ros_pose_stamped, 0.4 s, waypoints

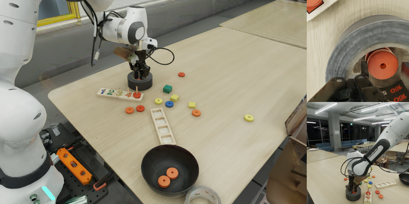R 588 221 33, 0 0 -100, -1 100 0, 40. Camera 3 -516 602, 54 58 -61, 74 -68 0
pose: {position: {x: 0.5878, y: 0.2211, z: 0.0330}, orientation: {x: 0.004, y: -1.000, z: 0.000, w: 0.001}}
gripper: {position: 0.0403}

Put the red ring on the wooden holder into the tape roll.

pose: {position: {x: 0.5853, y: 0.2188, z: 0.0863}, orientation: {x: 0.003, y: -1.000, z: 0.001, w: 0.001}}
gripper: {position: 0.0406}
